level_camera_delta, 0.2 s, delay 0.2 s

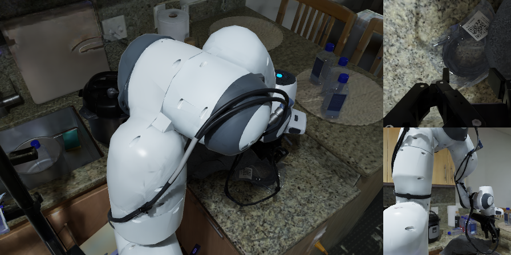R 244 784 664, 9 99 10, -50 -5 87, 52. Camera 1093, 0 70 71, 100 0 0

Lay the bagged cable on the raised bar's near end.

R521490501497501496501
